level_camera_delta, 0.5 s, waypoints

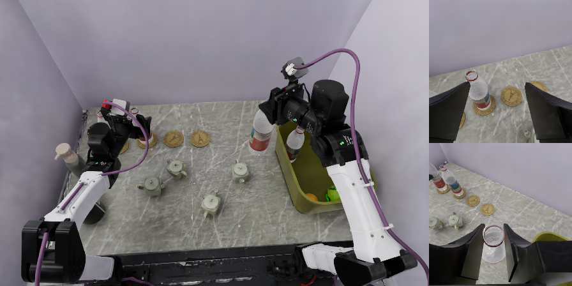R 144 513 490, -54 22 81, 83 -1 56, 29. L -266 664 573, 24 2 97, 97 0 -24, 84. Camera 955, 0 82 57, 100 0 0

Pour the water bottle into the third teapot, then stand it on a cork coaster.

R431513501499483500495 L546496453497527501501
